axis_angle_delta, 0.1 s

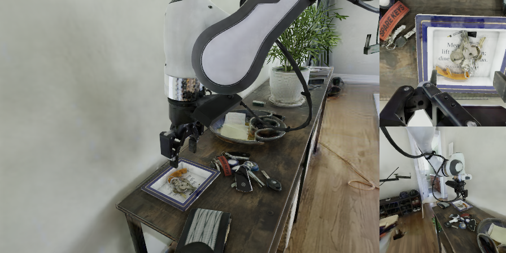R 672 87 91, 13 0 -99, 3 100 0, 73. Camera 380 452 396, 53 -73 -43, -83 -56 -8

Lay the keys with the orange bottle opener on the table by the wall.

position: 0.3 1.0 -4.0; rotation: -0.03 -0.35 -0.94 0.7; gripper: 7.3
